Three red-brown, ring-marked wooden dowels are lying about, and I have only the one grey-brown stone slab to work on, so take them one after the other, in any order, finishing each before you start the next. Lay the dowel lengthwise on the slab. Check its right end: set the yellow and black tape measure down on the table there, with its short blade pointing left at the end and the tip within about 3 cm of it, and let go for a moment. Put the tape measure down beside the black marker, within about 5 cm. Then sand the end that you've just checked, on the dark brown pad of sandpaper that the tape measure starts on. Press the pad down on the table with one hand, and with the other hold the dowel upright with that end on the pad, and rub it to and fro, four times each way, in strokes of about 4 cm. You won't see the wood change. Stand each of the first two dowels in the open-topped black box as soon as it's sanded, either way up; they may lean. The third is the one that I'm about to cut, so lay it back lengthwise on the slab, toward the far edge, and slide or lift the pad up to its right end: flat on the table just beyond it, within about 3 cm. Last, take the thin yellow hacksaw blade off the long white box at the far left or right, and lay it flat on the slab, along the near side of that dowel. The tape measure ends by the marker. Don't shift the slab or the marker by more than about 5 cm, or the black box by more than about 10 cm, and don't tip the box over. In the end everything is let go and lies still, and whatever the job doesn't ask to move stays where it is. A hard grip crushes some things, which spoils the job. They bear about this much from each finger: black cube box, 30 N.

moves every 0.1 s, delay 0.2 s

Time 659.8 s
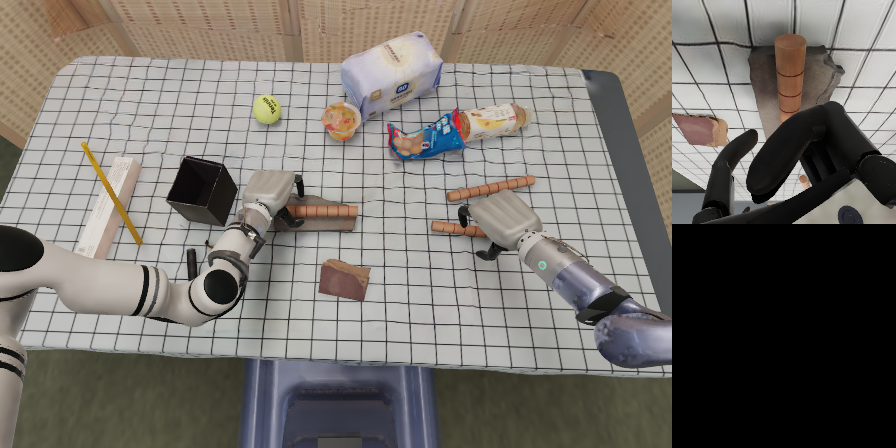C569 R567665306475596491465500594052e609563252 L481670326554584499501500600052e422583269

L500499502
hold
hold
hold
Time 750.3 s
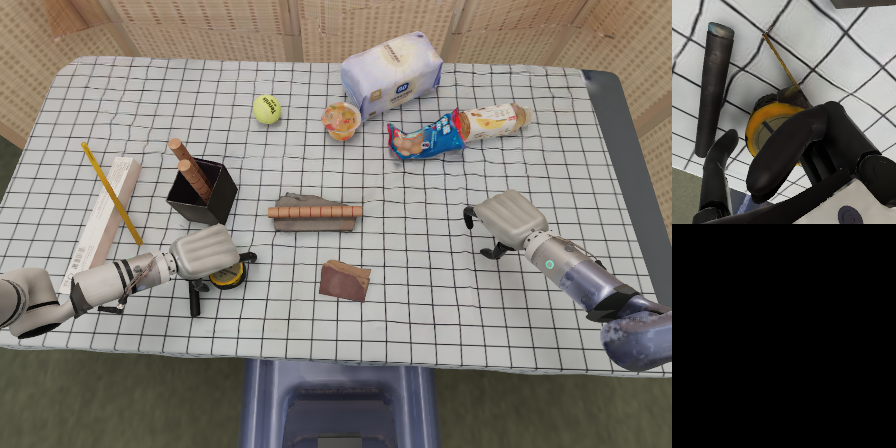C569 R569665307474596490464500593045e600560262 L445678293515596478583500555095e408573264

L514477516499488497460
L522488519498485495478
L524497521498483495495
L527500520497482494500
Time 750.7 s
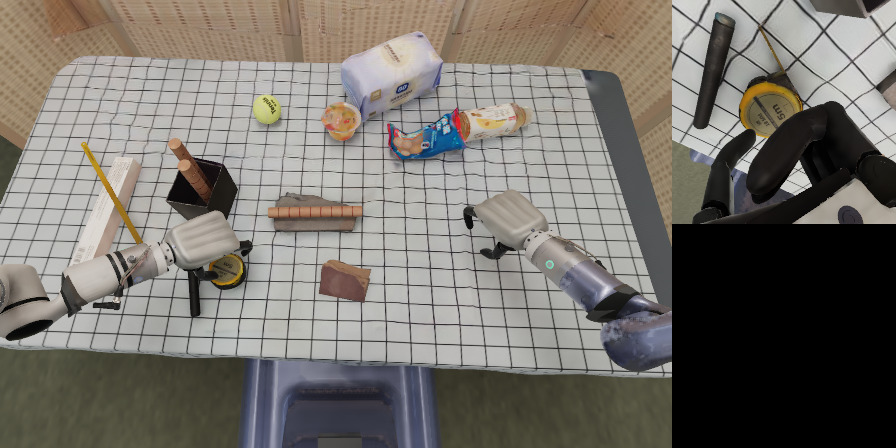C569 R569665307474596490464500593045e600560262 L449670297520596479576498564056e408565266

L528501520496481494500
L528501520496481494500
L529501519496482494500
L529501519496482493500
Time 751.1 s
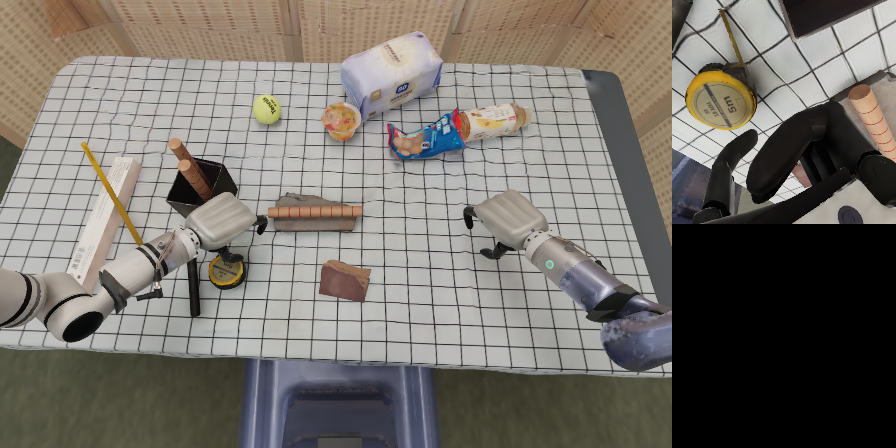C569 R569665307474596490464500593045e600560262 L458669307532593483556496583053e410566267

L530501519496482493500e513515505
L530501519496482494500
L528501516496483493500
L519500510498490495500
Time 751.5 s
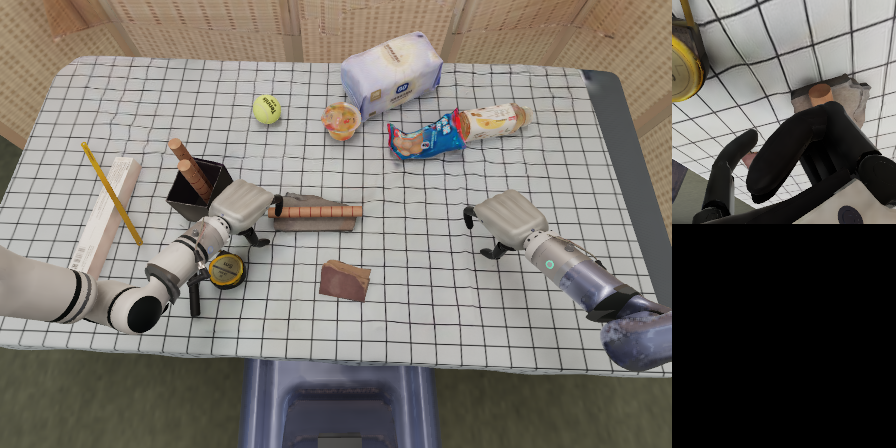C569 R569665307474596490464500593045e600560262 L469670316543590489532496595052e415571269

L515501508499492497500
L514500511499490498500
L516500509498492497500
L512500508499494497500
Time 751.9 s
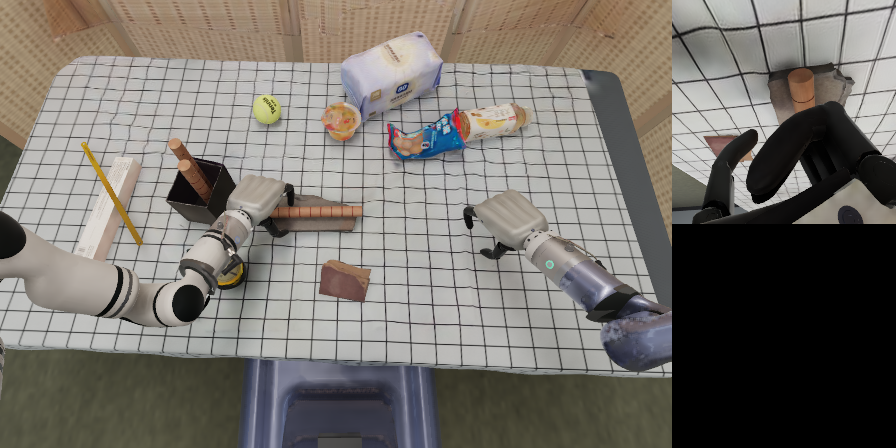C569 R569665307474596490464500593045e600560262 L477670322550587495513498599052e422575272

L507500506500495498500
L507500504499496499500
L507500504499496499500
L507500505500496499500
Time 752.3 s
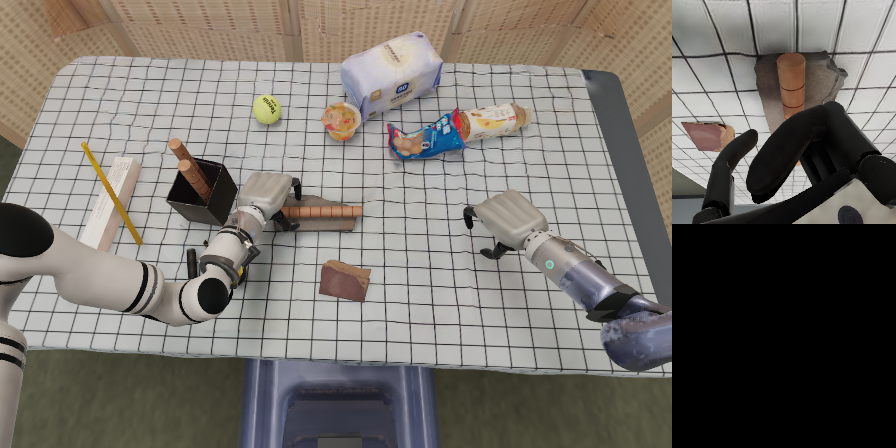C569 R569665307474596490464500593045e600560262 L480670324553585498505499600052e426577273

L506500504500497499500
L506500504499497499500
L505500504499497499500
L504500502
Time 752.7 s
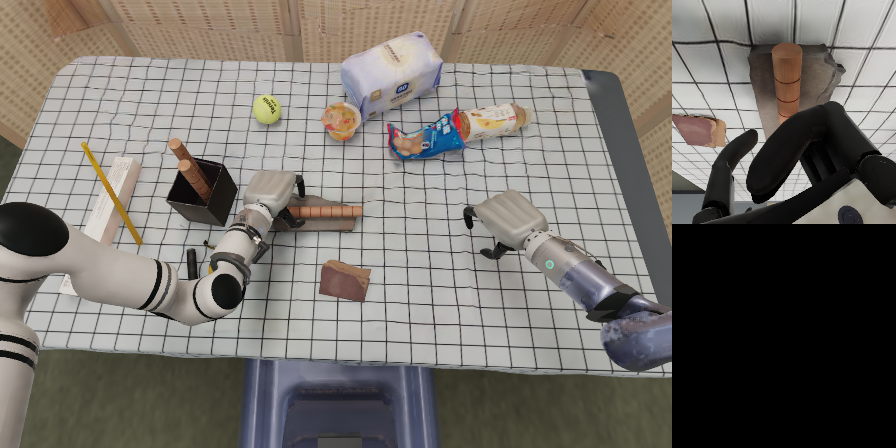C569 R569665307474596490464500593045e600560262 L482670326554584500501500600052e428578274

hold
hold
hold
L500509500
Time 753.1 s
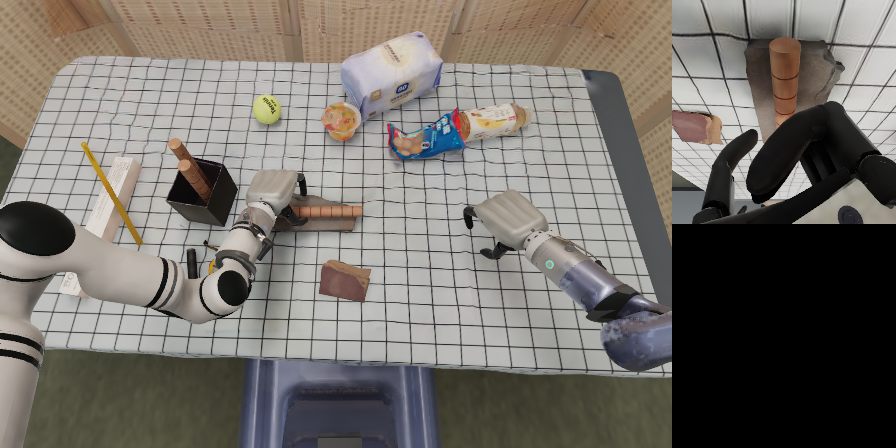C569 R569665307474596490464500593045e600560262 L483670327554584500499500600052e430580274

L500518500
L500523498
L501523498
L501514498500500500460
L501505497500500500460
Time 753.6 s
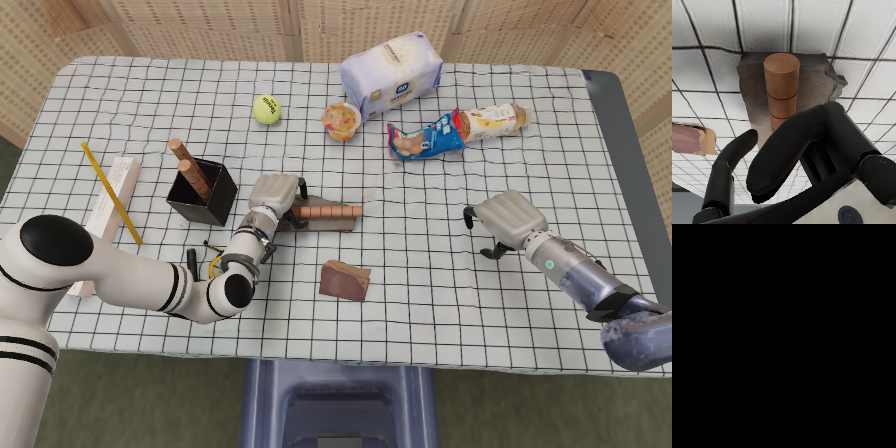C569 R569665307474596490464500593045e600560262 L483678327554584501499500600052e431584272

L500500499500500500480
L499500500500500500483
L500500500500500500483
L500500500500500500483
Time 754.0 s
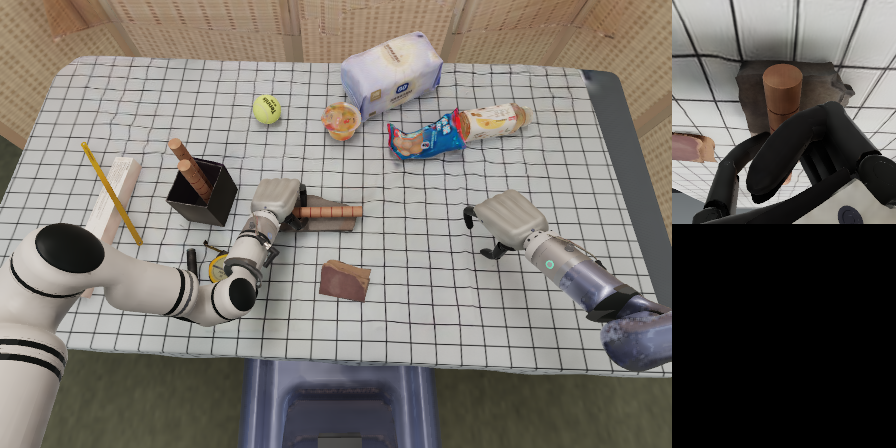C569 R569665307474596490464500593045e600560262 L483679327554584501498500600021e432586272

L500489500
L500478500
L499471503
L499470503
L500482502
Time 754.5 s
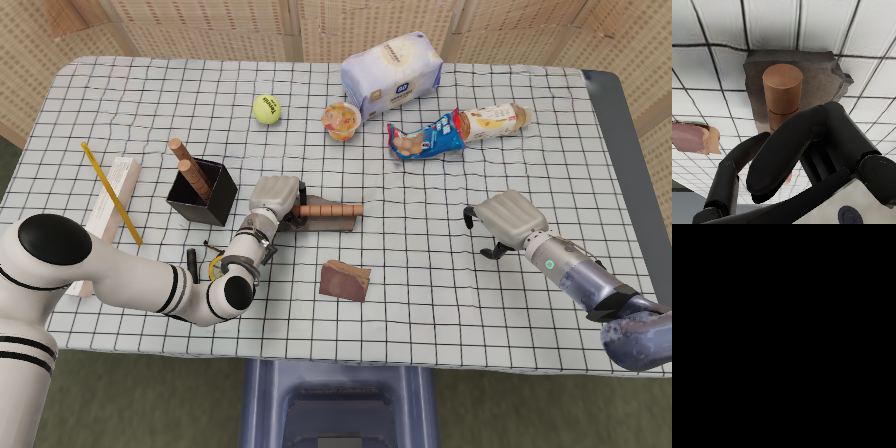C569 R569665307474596490464500593045e600560262 L483674326554584500499501600021e430582273

L500493502
hold
hold
hold
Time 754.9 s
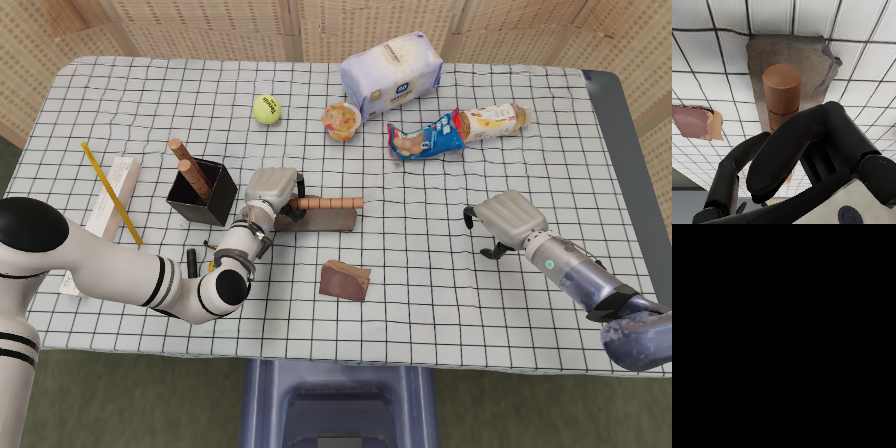C569 R569665307474596490464500593045e600560262 L483668327554584501499500600021e429577274

hold
L502497497503503502490
L503494495505506504490
L504491491508510506490
L505488490510512508490
L505487490511513508490
L505487490512513508490
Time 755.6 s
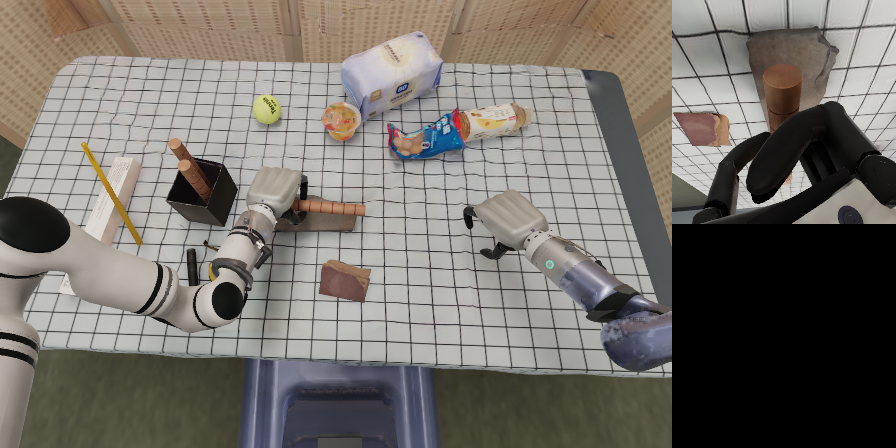C569 R569665307474596490464500593045e600560262 L484665324548588503509492599021e429577274

L504488489512513508490
L506488488511513508490
L506488488511513508490
L507487489511514508490
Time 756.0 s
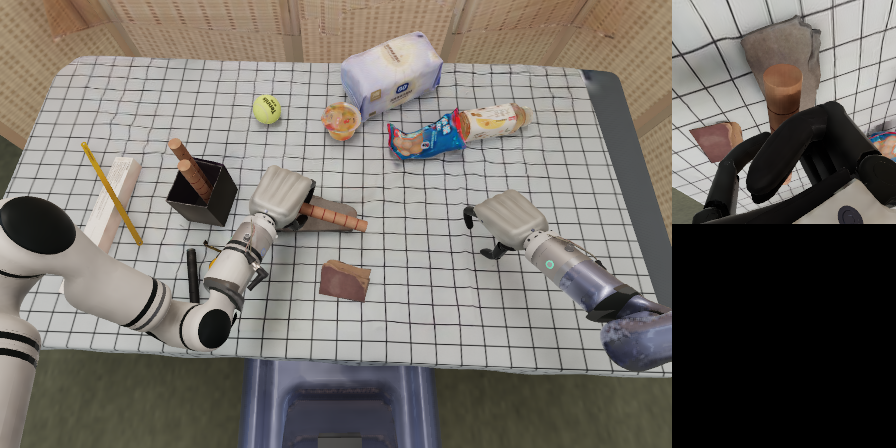C569 R569665307474596490464500593045e600560262 L486660320538592510530478593021e430576275

L506487488511514508490
L505487489512513508490
L505489489511513508490
L507490487511513507490
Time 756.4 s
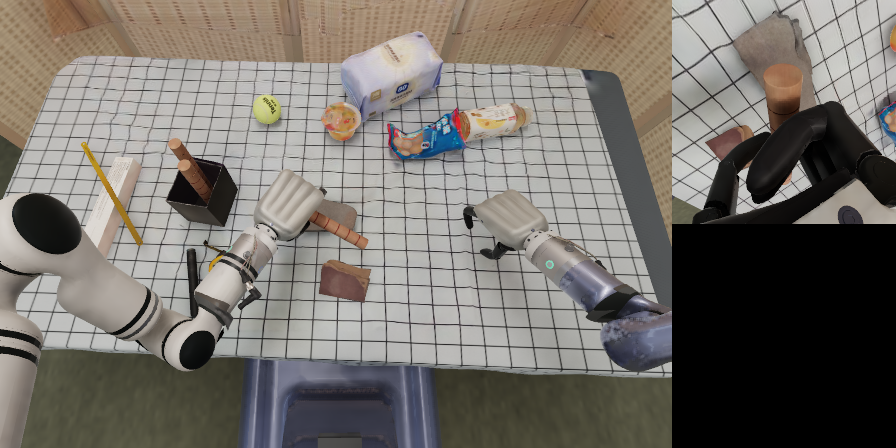C569 R569665307474596490464500593045e600560262 L488655315528594519551469580021e431575275

L507491487511513508490
L507493486511513508490
L507495487512512508490
L506497487512511509490
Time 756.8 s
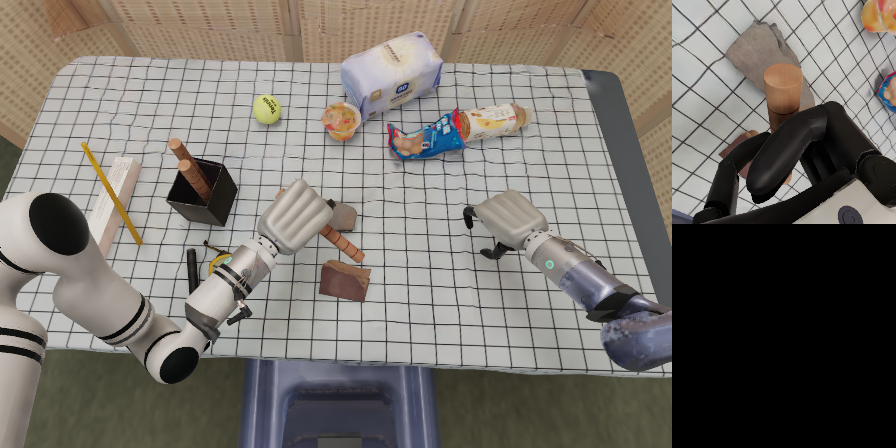C569 R569665307474596490464500593045e600560262 L490650310520593531571464561021e433575276

R487501495499499502464 L506497487512511509490
R474502491498497504464 L507497487512511509490
R465503489497496506488 L506499489510509507490
R465503490497496506500 L506500490508507505490
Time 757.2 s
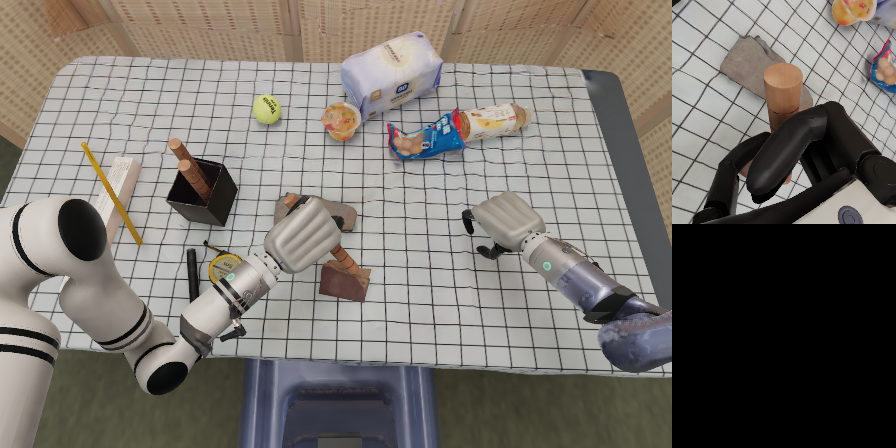C569 R566666305473596489463500593019e600560262 L492649306513589544583466545021e436576276

R464503489497496506500 L505500492508507506490
R477502493498498504500 L504500494505505503490
R477502493498498504500 L503500494505505503490
R471503491498497505500 L503500492507506505490
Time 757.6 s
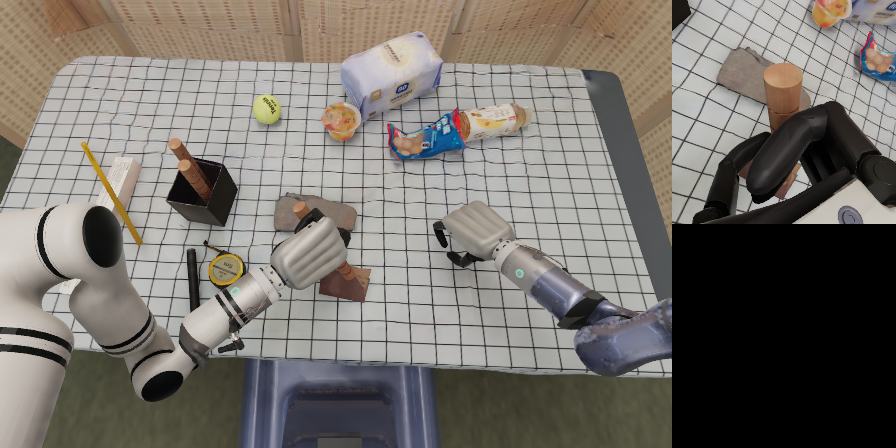C569 R553667301466593483458501591010e597563265 L494649302510584553590469532021e438578276

R463503488497496506500 L505501491508507506490
R475502492498497504500 L504500493505505504490
R476502493498497504500 L504500493505504503490
R470503491498497505500 L504500492507506505490
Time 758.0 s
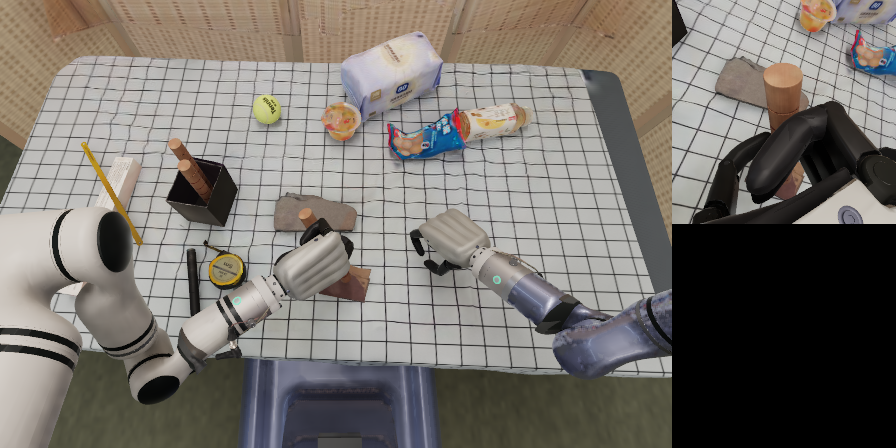C569 R540668297461589478454501589010e594567267 L495649300508579561594474521021e440580276

R464503489497496506500 L505501490507507505490
R477502493498497504500 L504501494505505503490
R477503494498498504500 L504501494505505503490
R471504492498497505500 L504500492508506505490
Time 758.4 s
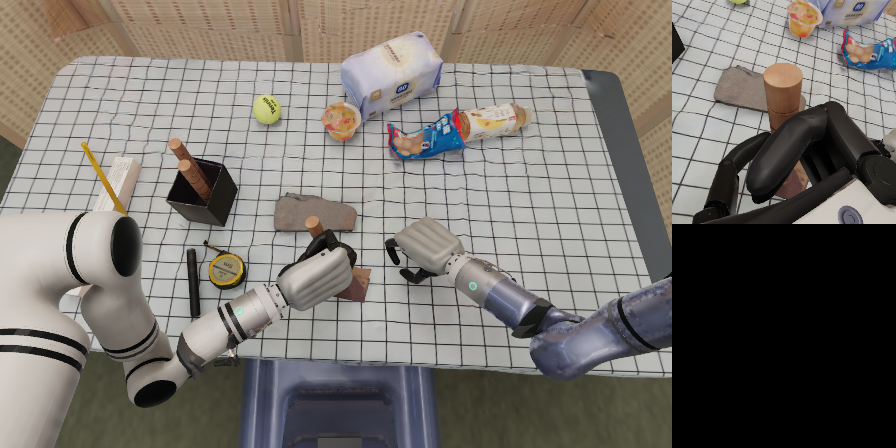C569 R529669293456586473450501586010e590571268 L496649297508574567597479512021e442581276

R464504488497496506500 L505501490508507506490
R476503492498497504500 L504501493504505504490
R483514495499498503500 L504500493506506504490
R486524497499498502500 L504500491509507506490
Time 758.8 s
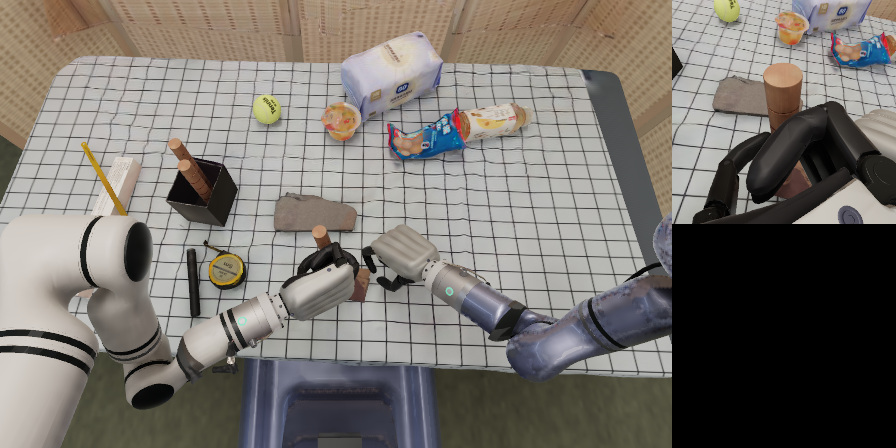C569 R519671289452582469446501584010e587576269 L497649295508568573599485503021e444582275

R486523493498498502500 L504502490507506506490
R493519496 L504502491507507505490
R498518499 L504502492507507506490
R500515499 L503502494506505505490
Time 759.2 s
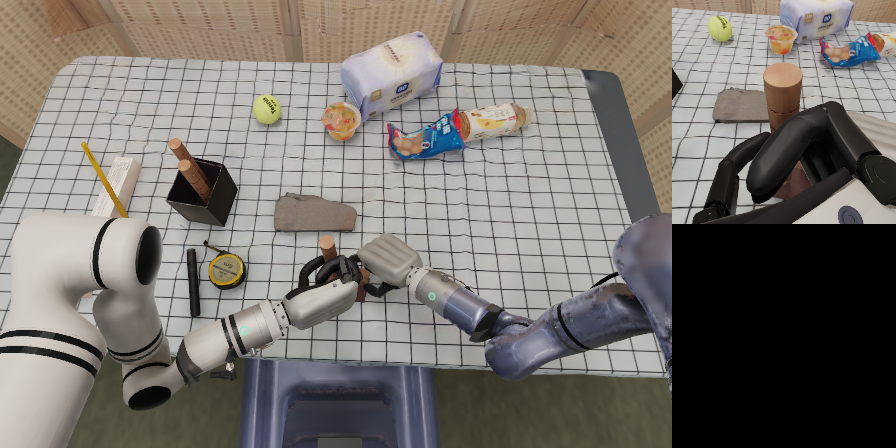C569 R513679288450580467445500583010e584583268 L498649292509560580600494494021e446583275

R500509498 L502506495502503502490e498504498
R500505499 L501510497
R500503499 L502509498
R500502499 L502507497501500500490
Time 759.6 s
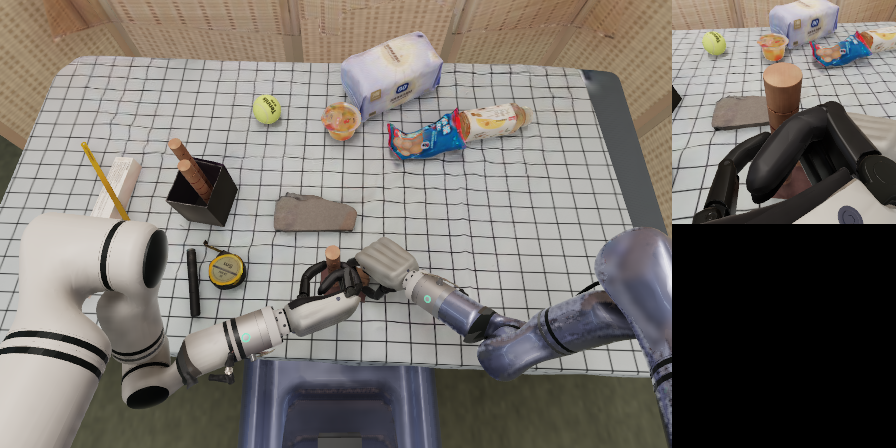C569 R513684288450580467445500583010e582588267 L499651290511555583599500487021e447584275

R500502499 L501505498
R501503500 L501505499
R501505500 L500505499
R501504499 L500506499
